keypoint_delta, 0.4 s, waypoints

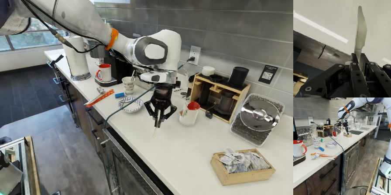R 52 399 439, -10 94 -32, 95 -1 -33, 11. Camera 519, 1 53 85, 100 -2 0

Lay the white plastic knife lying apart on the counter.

R590543437485503531455503521
